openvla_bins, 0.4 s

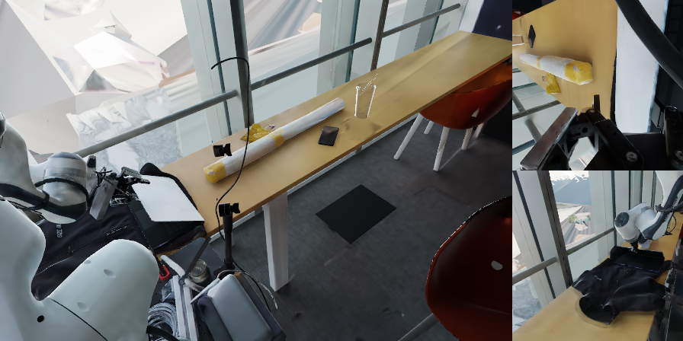R -389 65 1066, 67 14 73, -46 85 26, 58. Camera 863, -7 -75 -66

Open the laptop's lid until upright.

121 143 134 128 128 128 166
